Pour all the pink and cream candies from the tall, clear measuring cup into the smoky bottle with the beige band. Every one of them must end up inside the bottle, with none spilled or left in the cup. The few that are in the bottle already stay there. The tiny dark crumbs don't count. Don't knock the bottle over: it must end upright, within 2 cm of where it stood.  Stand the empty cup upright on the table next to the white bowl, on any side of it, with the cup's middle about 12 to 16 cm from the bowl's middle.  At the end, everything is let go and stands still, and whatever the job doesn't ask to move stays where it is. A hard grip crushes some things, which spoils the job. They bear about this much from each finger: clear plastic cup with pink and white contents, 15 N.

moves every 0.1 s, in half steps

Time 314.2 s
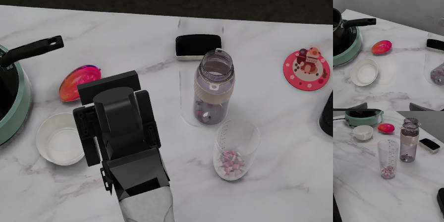C562 R479714351476567570595502531074

R508504503504504502500
R515506507508506503500
R536526501514514503500
R560556494514522503500
R553562490508520501500
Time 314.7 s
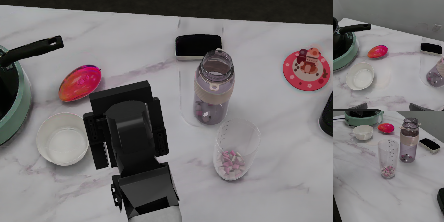C562 R484716350478560577597502526074

R555562490508520499500
R556556494512522501500
R571566485512528501500
R555554488508522499500
R555554488508522499500
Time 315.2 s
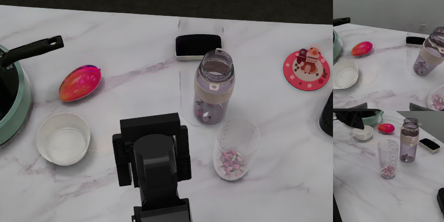C562 R494725347488554583599501514074

R557556488510522499500
R573570479510528499500
R555560482506522500500
R555558488508522499500
R562556491512522499500
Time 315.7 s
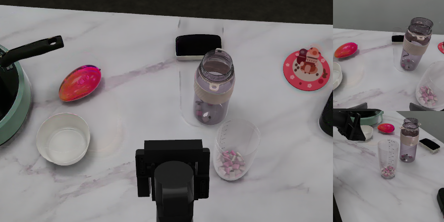C562 R505733344500546589600501500074

R577568484514528497500
R553556486508518497500
R548550494510516497500
R556548500516518497500
R570560497516522497500
